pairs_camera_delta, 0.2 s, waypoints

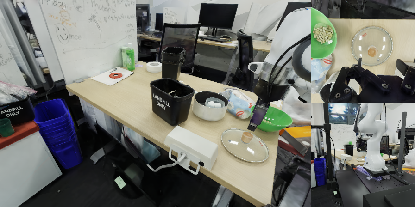R 345 71 532, -3 84 54, -61 41 -68, 88. Camera 459, 2 -84 -54

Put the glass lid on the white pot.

position x=+4 y=+21 z=+18 rotation rx=-0.2 ry=+0.1 rz=+0.0
